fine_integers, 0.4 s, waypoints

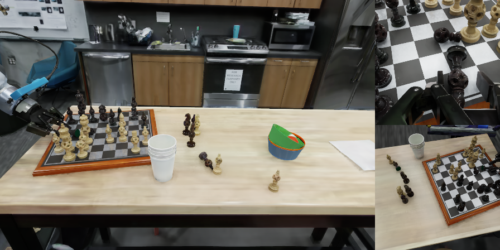R 541 106 38, 9 -82 -57, -99 -10 -1, 48. Camera -66 -458 481, 85 16 -49, 20 -98 3
54111,10600,3766,17298,-15763,9216,4784

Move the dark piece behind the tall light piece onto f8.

54680,10481,3758,16625,-15448,9412,4493
